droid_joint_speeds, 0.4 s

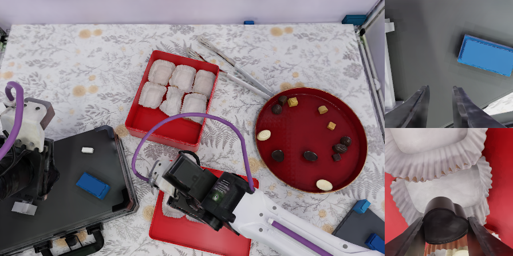R joints 52 102 69 -41 -4 -11, 211 -28 56, 12 26 -96, 89 -45 -1, 33. L joints -11 70 75 -64 2 4, 259 256 229, 51 -13 -85, -25 -97 -1, 17. Camera 146 -1 755, 34 -2 -94, -3 -100 1

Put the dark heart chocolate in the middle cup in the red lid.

[0.00, 0.05, -0.08, 0.13, 0.00, 0.00, 0.75, 0.00, 0.00, 0.00, 0.00, 0.00, 0.00, 0.80]
